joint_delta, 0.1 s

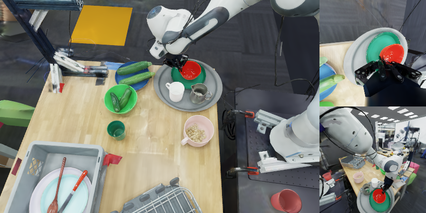R joints -59 51 32 -96 -38 113 -98, 467 -332 57, -38 3 -92, -92 2 39, 4. Camera 480 323 909, 6 -45 -89, -99 -14 0

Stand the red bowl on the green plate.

R509513493515493502504527
